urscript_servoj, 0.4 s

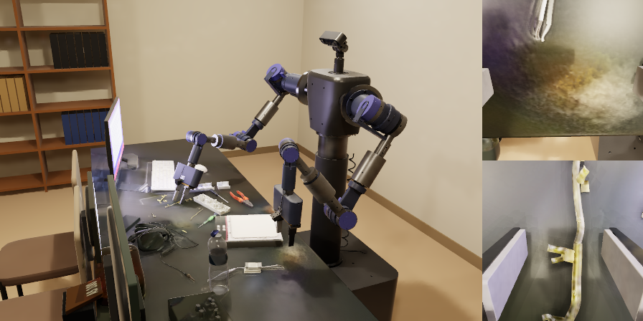R joints 135 -87 -92 -63 11 78 -9, 677 -146 22, 45 22 -87, 44 -90 0, 47. L joints 58 82 -92 -109 -12 139 -18, 421 474 115, 2 0 -100, -1 -100 0, 90. Camera 1028 1676 890, -32 -88 -34, -94 34 0
servoj([2.3602, -1.5225, -1.6114, -1.0987, 0.1879, 1.3558, -0.1576]) # right
rq_move(122) # right
servoj([1.0083, 1.4266, -1.6080, -1.8962, -0.2124, 2.4258, -0.3220]) # left
rq_move(0) # left

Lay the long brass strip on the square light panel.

servoj([2.3587, -1.5221, -1.6118, -1.0933, 0.1894, 1.3487, -0.1607]) # right
rq_move(124) # right
rq_move(2) # left
